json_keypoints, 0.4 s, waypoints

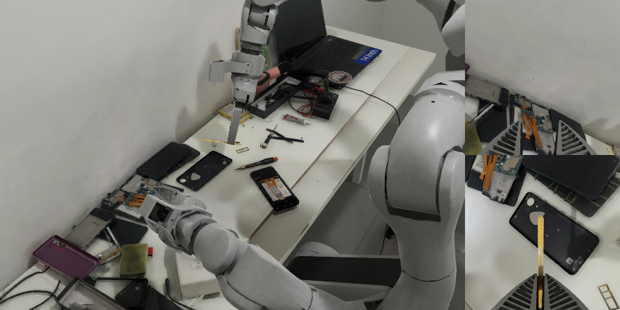R 531 -117 98, -3 41 -91, 51 -78 -37, 5. L 487 247 183, 85 -36 -39, -5 -78 62, 39. Camera -79 780 926, 43 -64 -63, -83 -55 -1
{"right": {"points": [534.6, -166.0, 207.3, 524.5, -107.2, 102.5, 537.2, -126.4, 93.4]}, "left": {"points": [385.3, 289.9, 229.2, 485.5, 223.6, 200.6, 488.5, 269.6, 164.4]}}

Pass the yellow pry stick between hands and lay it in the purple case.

{"right": {"points": [523.7, -130.7, 215.2, 521.9, -53.3, 123.0, 526.8, -69.1, 111.8]}, "left": {"points": [462.0, 268.1, 230.8, 547.8, 184.1, 201.5, 552.3, 224.9, 158.3]}}
